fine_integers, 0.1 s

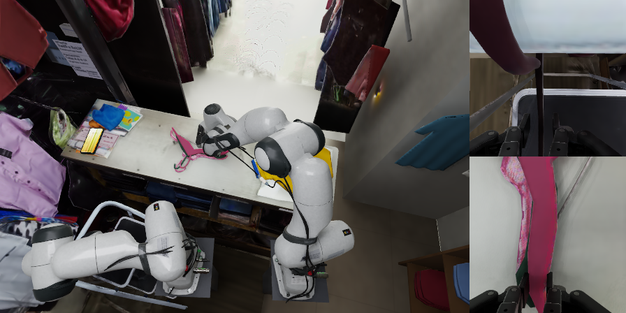R 513 120 27, 0 0 -100, 100 -4 0, 24. L -10 775 -252, 8 28 -96, 96 -27 0, 31. Camera -171 -3 1184, 50 3 -87, 3 -100 -1
51309,11988,2657,22601,21783,16,2360,-1026,77461,-25178,-23510,-17776,-3465,3090

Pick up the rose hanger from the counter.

51002,11947,6408,22605,21781,19,3,-1252,76542,-22655,-23565,-17799,-3452,3032
